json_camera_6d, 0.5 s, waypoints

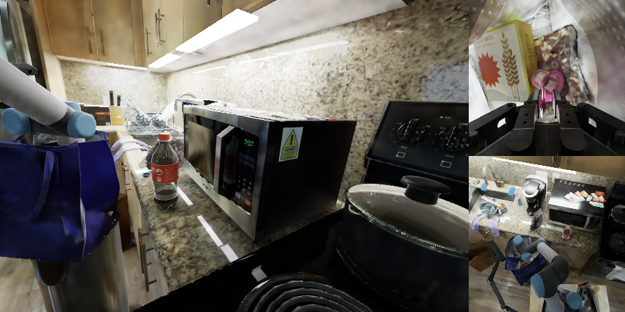R -606 103 727, -11 95 28, 25 -25 94, 16. Camera 319, 7 -96 -28
{"arm": {"position": [-0.606, 0.103, 0.727], "rotation": [-0.962, -0.170, 0.214, 0.252, -0.247, 0.936], "gripper": 0.016}}

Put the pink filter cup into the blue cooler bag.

{"arm": {"position": [-0.606, 0.109, 0.728], "rotation": [-0.962, -0.168, 0.215, 0.252, -0.245, 0.936], "gripper": 0.000}}
